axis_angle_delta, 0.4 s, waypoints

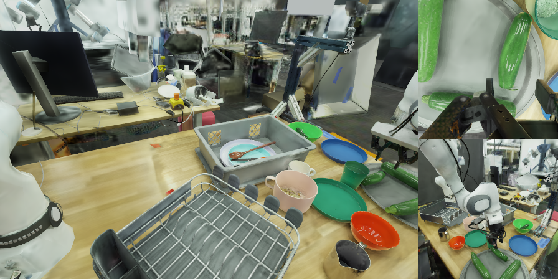R 530 -184 105, 5 -16 -99, 95 30 0, 54. Camera 161 584 546, 81 -25 -54, -28 -96 2

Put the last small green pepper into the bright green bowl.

position: 0.5 0.1 -8.2; rotation: -0.05 -0.02 -1.00 3.5; gripper: 5.4
